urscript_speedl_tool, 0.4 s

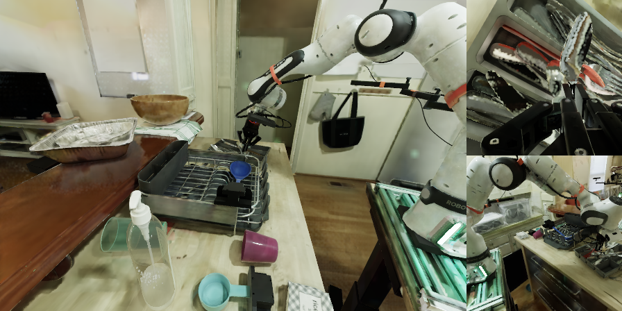R 68 386 861, -26 93 -26, -94 -30 -13, 7. Camera 458, 1 44 90, 100 -3 0

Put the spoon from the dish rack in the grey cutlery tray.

speedl(in_tool([-0.001, 0.000, 0.001, 0.00, 0.00, -0.01]), a=5)
rq_move(177)
